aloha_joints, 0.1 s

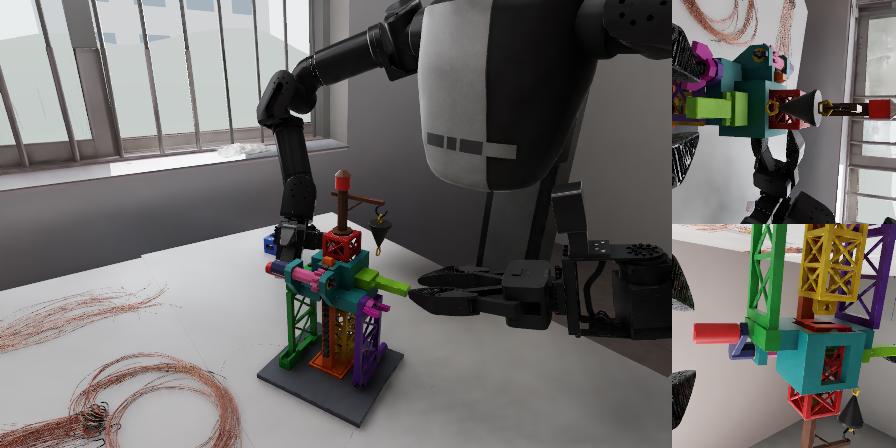R joints 118 -128 -49 -92 28 19 -73, 397 -132 152, 59 77 23, -25 -9 96, 45. L joints -15 82 -65 -115 45 -27 -18, 322 127 187, 36 -90 -25, -93 -37 0, 37. Camera 712 435 479, -57 -73 -38, -79 61 1
[-0.264, 1.425, -1.131, -2.003, 0.792, -0.480, -0.316, 0.40, 2.054, -2.234, -0.855, -1.611, 0.496, 0.338, -1.279, 0.48]

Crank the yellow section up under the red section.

[-0.287, 1.384, -1.124, -2.013, 0.781, -0.415, -0.308, 0.39, 2.045, -2.268, -0.871, -1.606, 0.479, 0.344, -1.249, 0.48]
